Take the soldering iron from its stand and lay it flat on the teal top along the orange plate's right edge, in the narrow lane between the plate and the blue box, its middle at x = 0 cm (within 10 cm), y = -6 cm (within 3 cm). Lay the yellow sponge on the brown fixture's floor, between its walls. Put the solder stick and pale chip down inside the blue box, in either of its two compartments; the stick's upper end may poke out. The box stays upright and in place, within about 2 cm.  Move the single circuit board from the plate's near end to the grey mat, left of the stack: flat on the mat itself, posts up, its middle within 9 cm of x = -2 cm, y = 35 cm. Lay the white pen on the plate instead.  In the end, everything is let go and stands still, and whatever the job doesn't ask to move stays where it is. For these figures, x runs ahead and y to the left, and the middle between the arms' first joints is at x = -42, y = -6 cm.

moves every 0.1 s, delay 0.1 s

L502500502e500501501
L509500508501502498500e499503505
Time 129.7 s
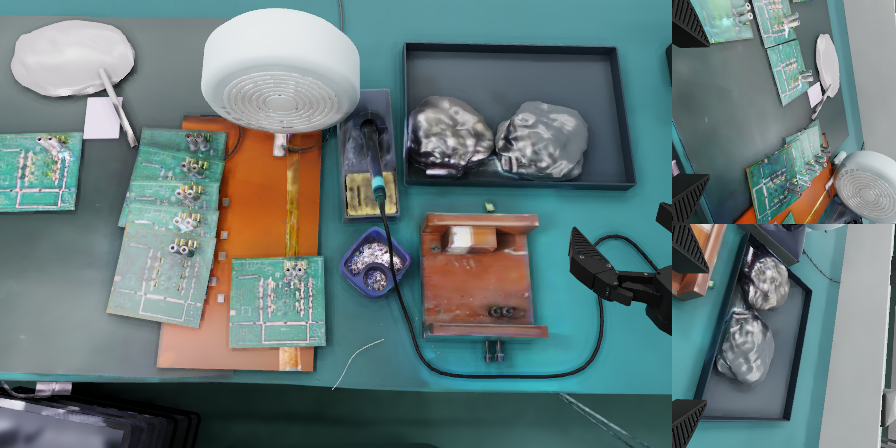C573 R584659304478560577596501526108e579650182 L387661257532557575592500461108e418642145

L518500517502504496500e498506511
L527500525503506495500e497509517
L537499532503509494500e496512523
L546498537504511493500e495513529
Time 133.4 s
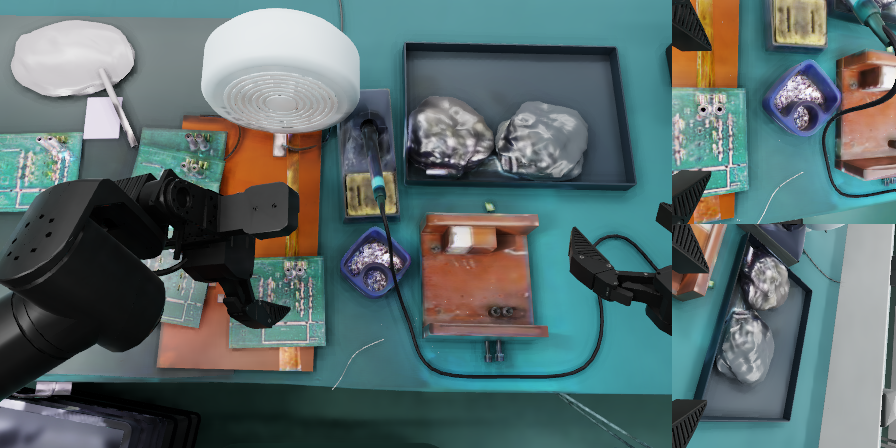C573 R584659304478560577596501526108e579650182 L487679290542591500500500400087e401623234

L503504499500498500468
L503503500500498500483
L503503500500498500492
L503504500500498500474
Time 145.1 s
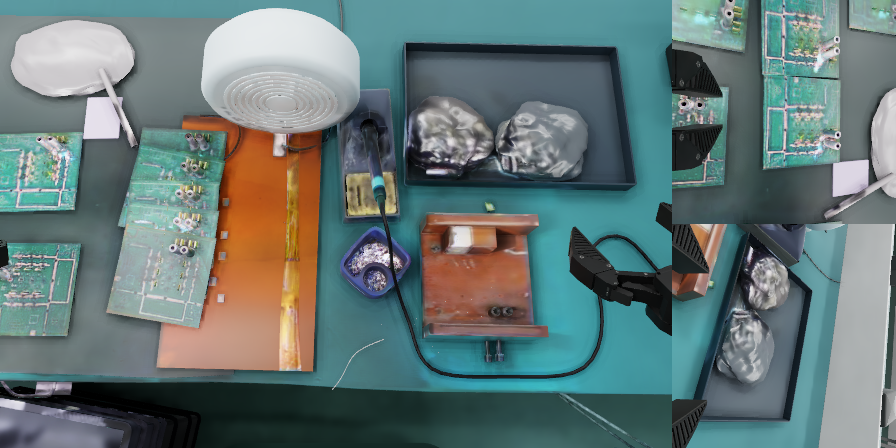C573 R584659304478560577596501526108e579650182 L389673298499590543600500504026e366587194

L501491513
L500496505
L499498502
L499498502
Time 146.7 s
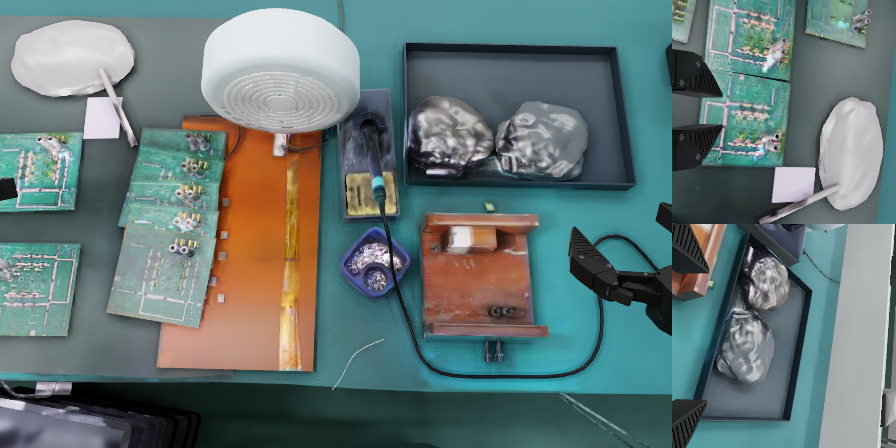C573 R584659304478560577596501526108e579650182 L392669321491589544598501518026e373580217

L521510553501490502500e534497555
L528512552502490502500e539503553
L533514547502490501500e542508547
L537516539502490500500e543511541
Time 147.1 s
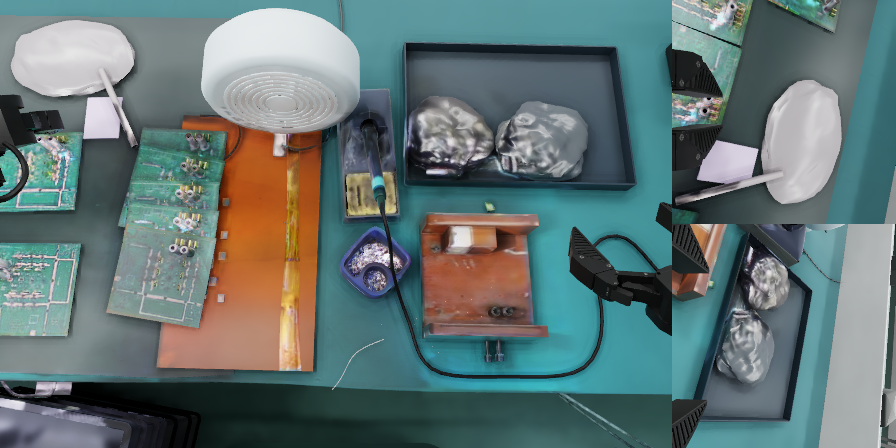C573 R584659304478560577596501526108e579650182 L404673343483588545595502532026e387580237

L537516532502491500500e542513533
L534516523501493500500e537513525
L526513515501494500500e528511517
L514509508501496500500e517507509
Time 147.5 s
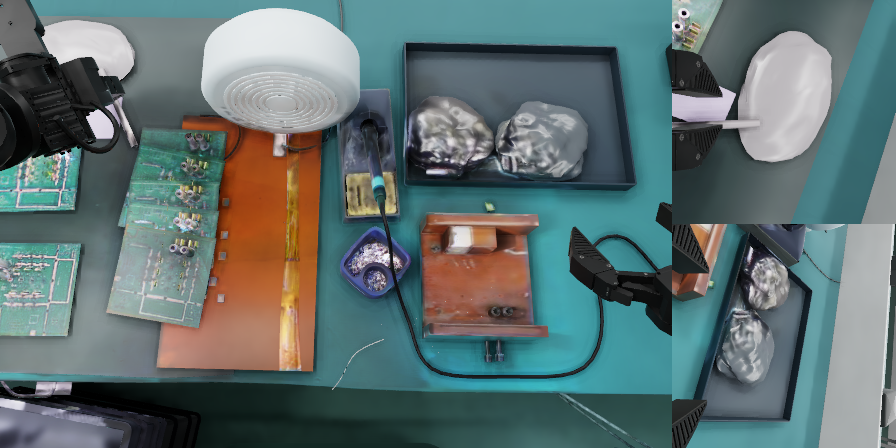C573 R584659304478560577596501526108e579650182 L418677354479587545591500542026e401584249

L504505502e506504503
L498503499
L498503499
L498503499
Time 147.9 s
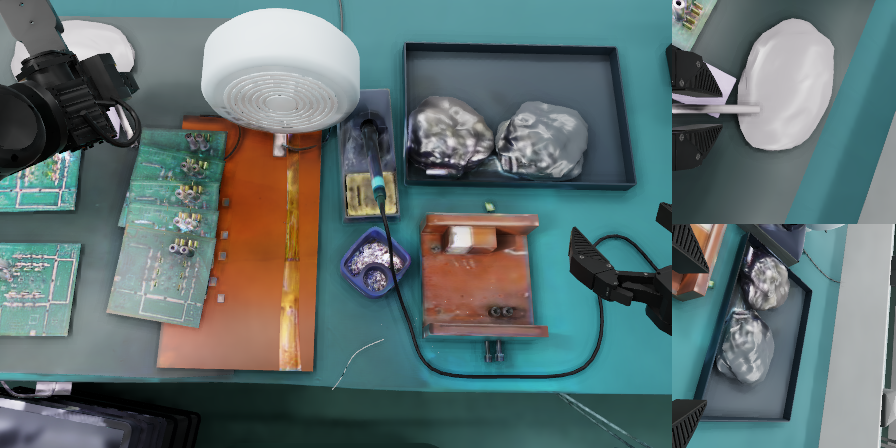C573 R584659304478560577596501526108e579650182 L420678355478586545590500544026e404585251

L499502499
L499502499
hold
hold
hold
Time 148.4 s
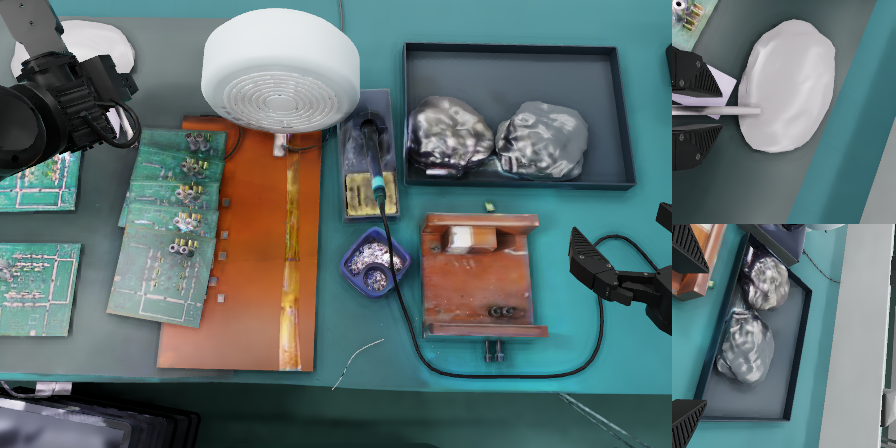C573 R584659304478560577596501526108e579650182 L419679354478587545590500544026e404585251

hold
L500502500
L500503500
L500504501
L500504501
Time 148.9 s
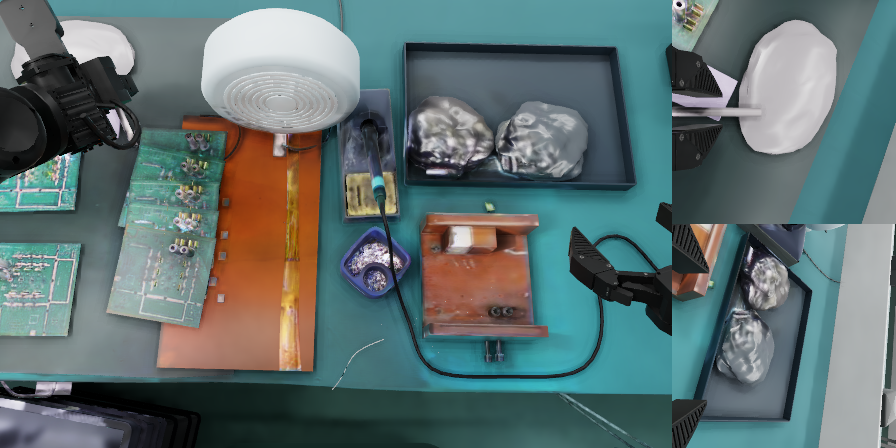C573 R584659304478560577596501526108e579650182 L419680354478587545590500544026e405586251

L500504501500499500500
L500505501
L501504500
L501504500
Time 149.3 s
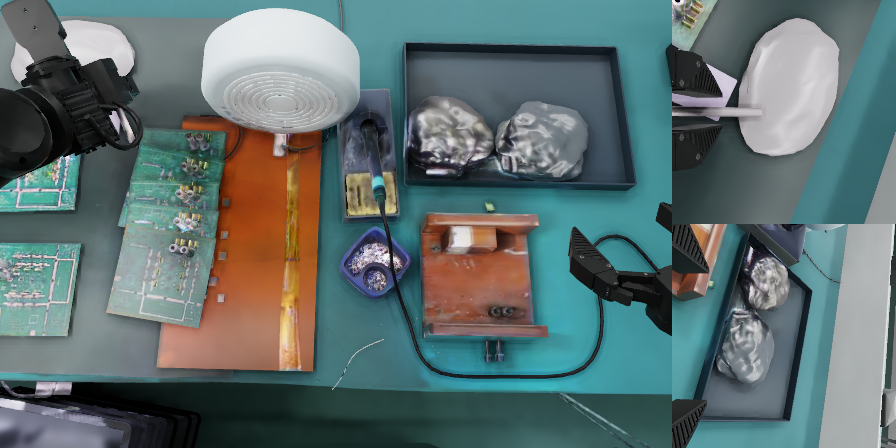C573 R584659304478560577596501526108e579650182 L419682355478587545589500545026e405587251

L501504501
L501505500
L500504500
L500504500
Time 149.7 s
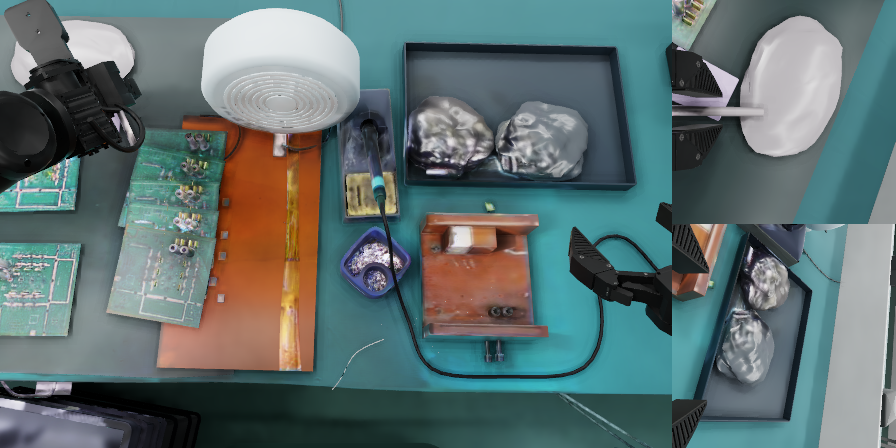C573 R584659304478560577596501526108e579650182 L419683355478587545589500545026e406588251

L501504501
L501505500
L500504500
L500504500
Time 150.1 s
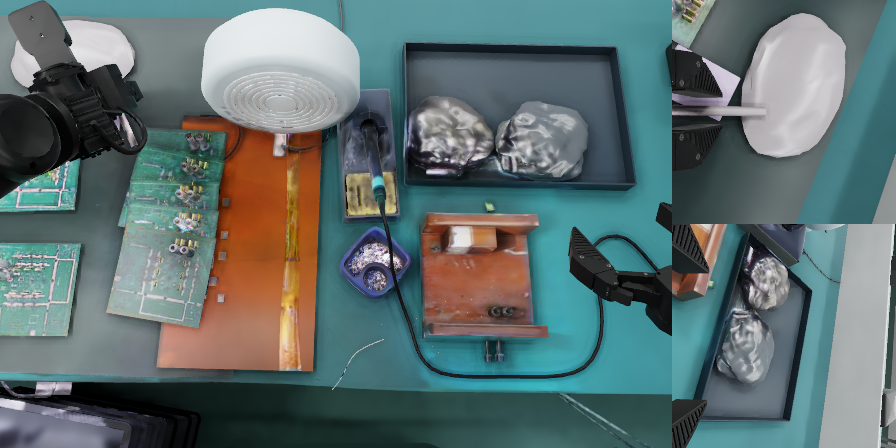C573 R584659304478560577596501526108e579650182 L419685355478587545589500545026e407589252

L501504501
L501505500
L500500500
L500500500
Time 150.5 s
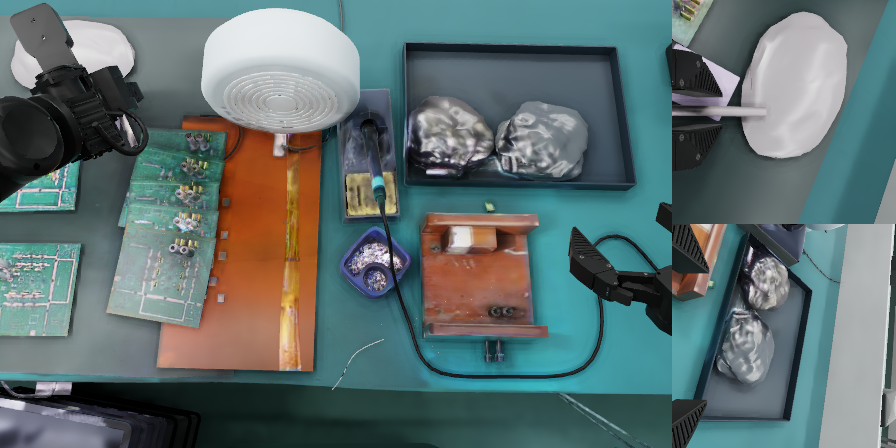C573 R584659304478560577596501526108e579650182 L419686355478586545589500545027e407589252

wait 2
L500499500
L500498500
L500499500500500500473
L500499500500500500473
L501499500500500500482
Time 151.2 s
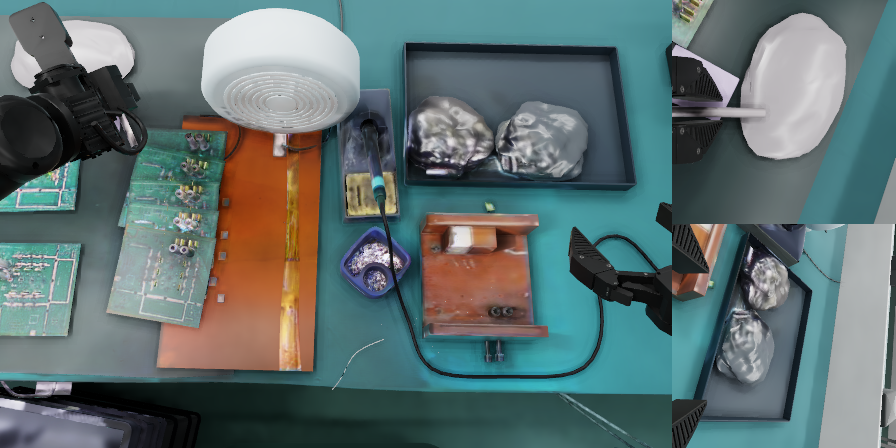C573 R584659304478560577596501526108e579650182 L418685355477586545589500545009e407589252

L502499500500500500492
L502499500500500500492
L501500500500500500492
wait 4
L504484497500504500492
L508467493499509500492
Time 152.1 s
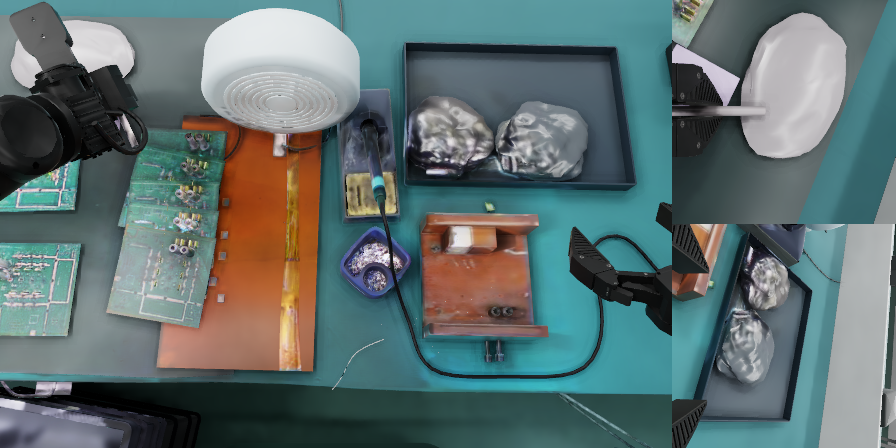C573 R584659304478560577596501526108e579650182 L420684354478587545590500543009e405587251

L520461484499512499492
L532464475499513499492
L541468469499514500492
L540466470499513500492
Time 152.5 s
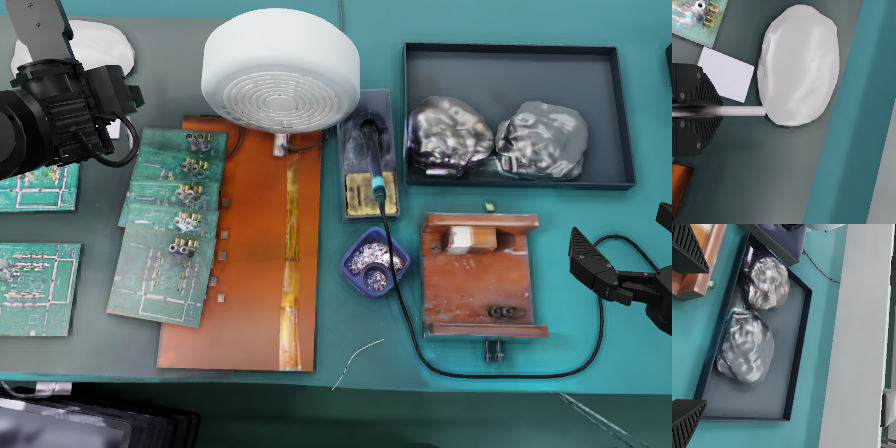C573 R584659304478560577596501526108e579650182 L431669345487588546597501526009e397578246

L540467469499513499492
L539466470499514499492
L527478479499510500492
L515489489500505500492
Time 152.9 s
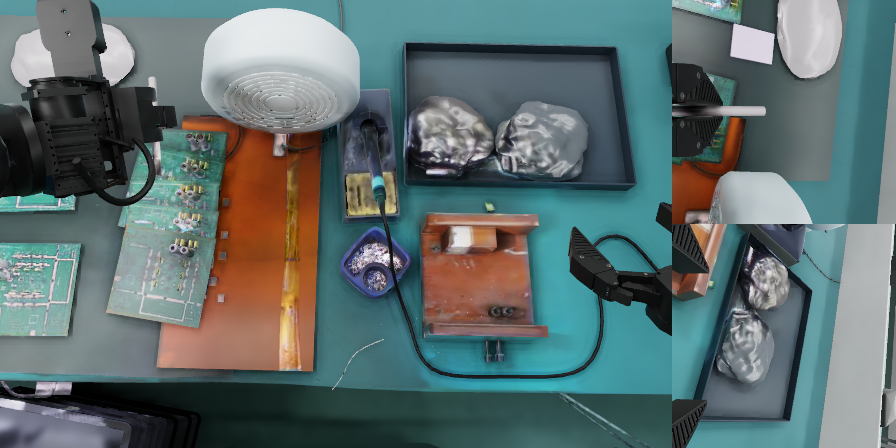C573 R584659304478560577596501526108e579650182 L446658334495589546600500509009e393572243

L509497491500504500492
L510497491500504500492
L511495491500504500492
L511495491500504500492
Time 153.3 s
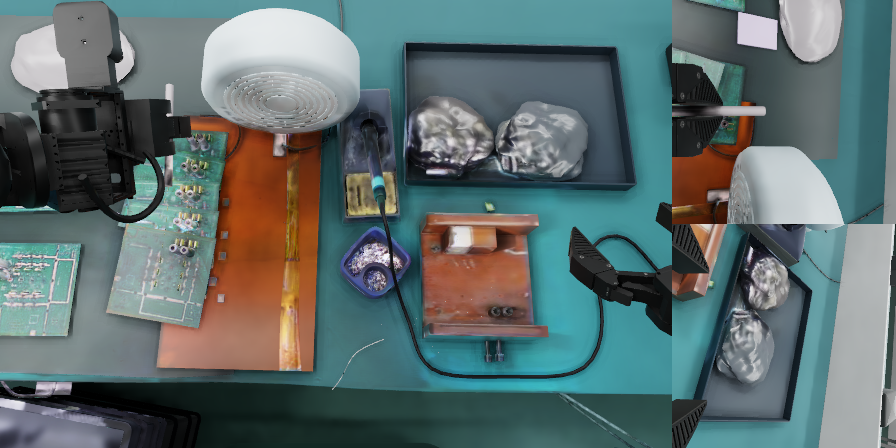C573 R584659304478560577596501526108e579650182 L450657330498589546600501503009e393570242

L510495492500504500492
L508496494500503500492
L507501494500503500492
L507506493500504500492
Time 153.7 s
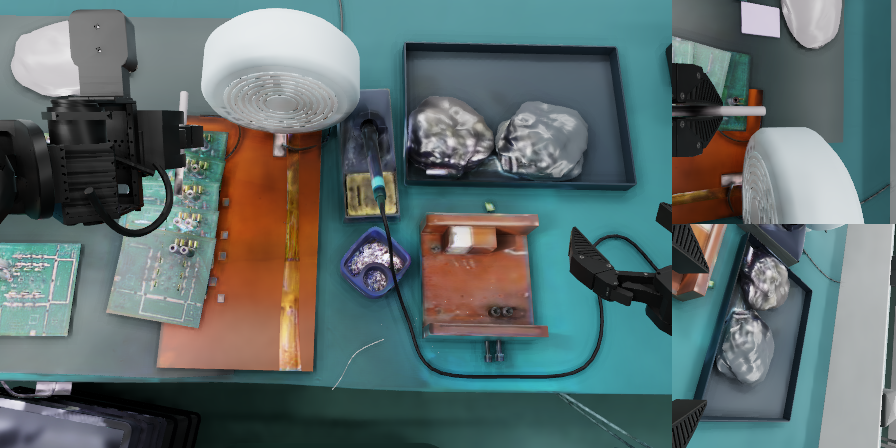C573 R584659304478560577596501526108e579650182 L454656327500589546600501498009e393570242

L508510493499504500492
L507512492499503500492
L508511492499503500492
L508511492499503500492
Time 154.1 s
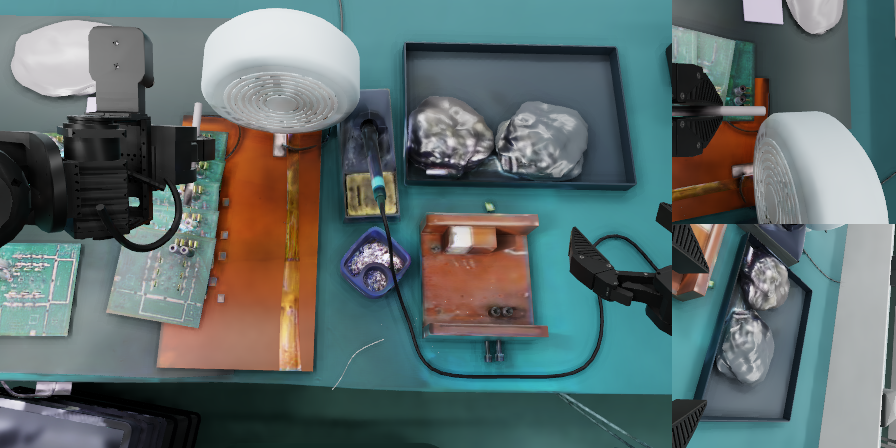C573 R584659304478560577596501526108e579650182 L458659324503589545600500493009e393571242

L508510492500504500492
L508510492499504500492
L508511492499503500492
L508511493500503500492
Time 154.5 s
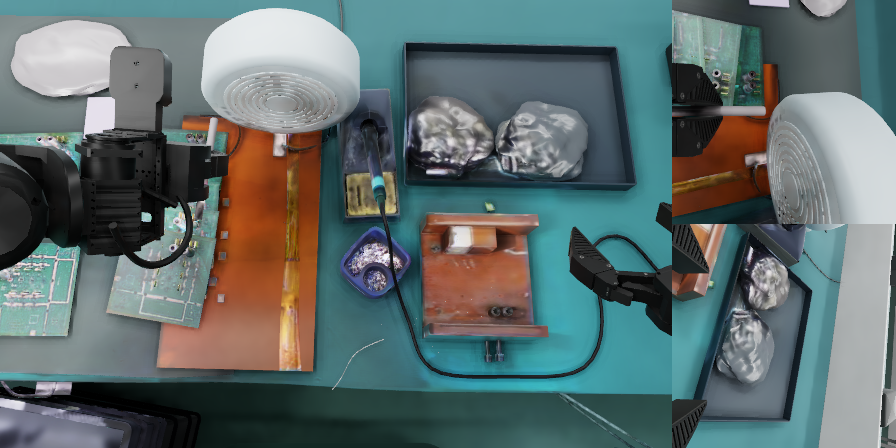C573 R584659304478560577596501526108e579650182 L461663321505589544599500488009e394572243

L508512492499503500492
L508511492499503500492
L508511493500503500492
L508511492499503500492
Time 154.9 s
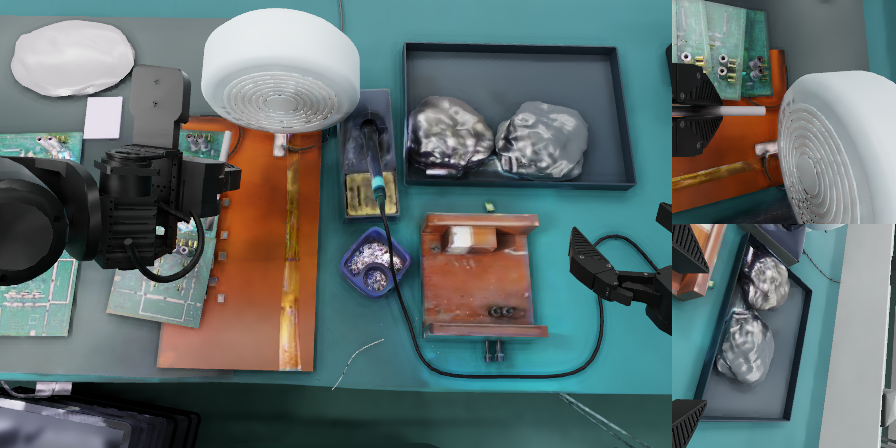C573 R584659304478560577596501526108e579650182 L465667318507590544599500484009e394573244

L508511491499504500492
L508511492500504500492
L505508495
L505508495499502500492
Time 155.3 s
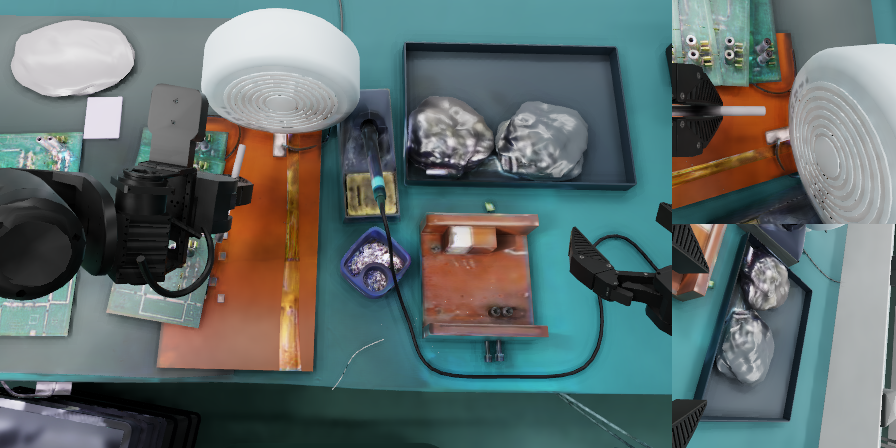C573 R584659304478560577596501526108e579650182 L468671315509590543598500479009e395575245

L507509495499503500492
L507511493
L507510493500503500492
L507510493500503500492
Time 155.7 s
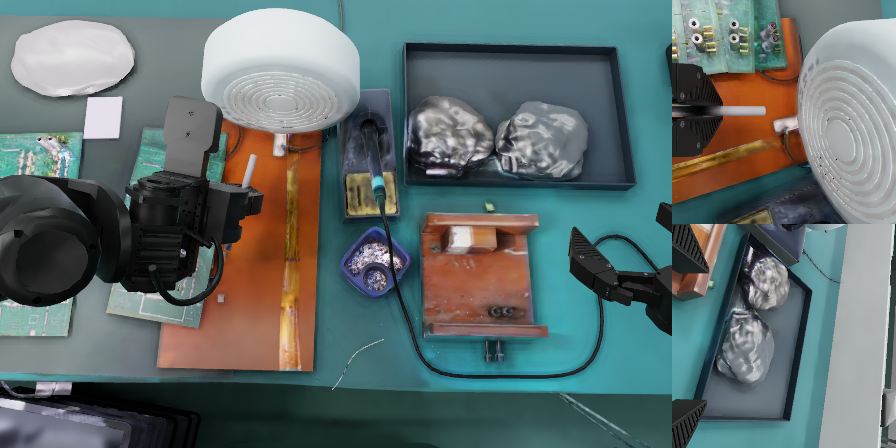C573 R584659304478560577596501526108e579650182 L471674313511590542597500475009e397576246

L506510493499503500492
L506509494
L504508495500502500492
L504507496500502500492
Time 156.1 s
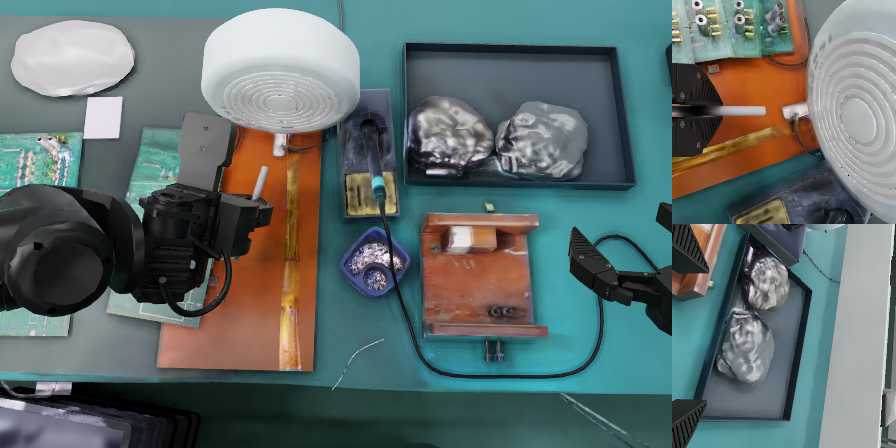C573 R584659304478560577596501526108e579650182 L474677311512590542596500472009e398578247

L504507495
L503504498
L501504498500501500492
L501505499
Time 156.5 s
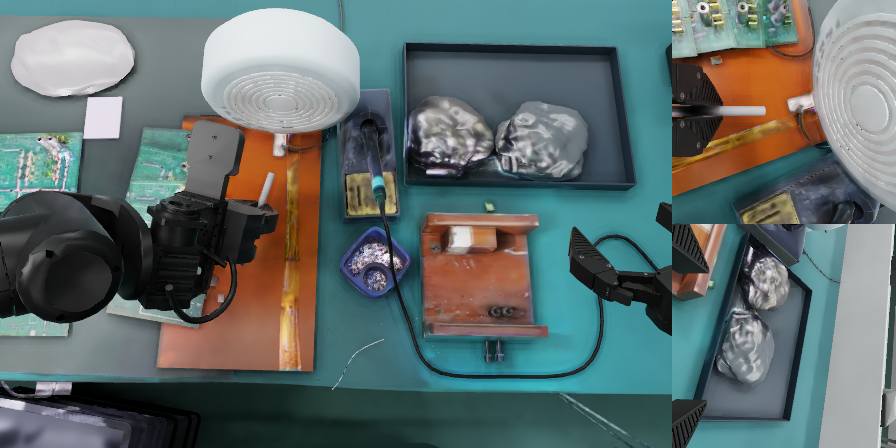C573 R584659304478560577596501526108e579650182 L475679310513590541596500471009e398579247

L501507498499501500492
L501506498
L500505500
L500505499
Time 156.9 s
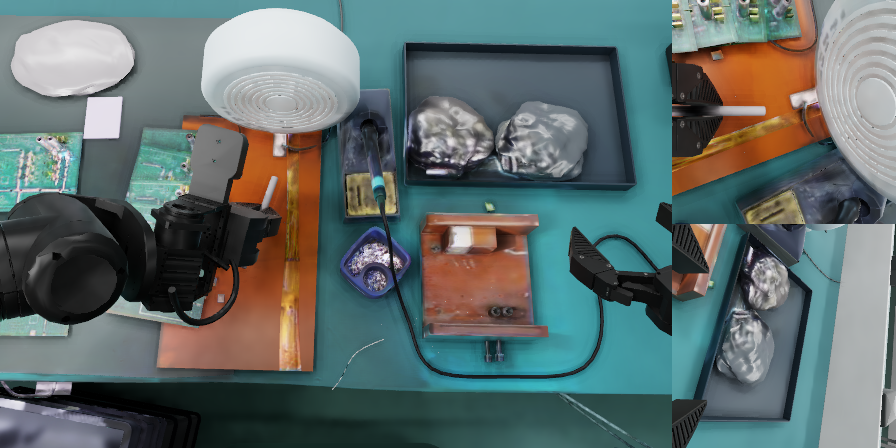C573 R584659304478560577596501526108e579650182 L476681309514591540595499469009e399579248

L500505499500501500492
L500505499
L500505499
L500505500
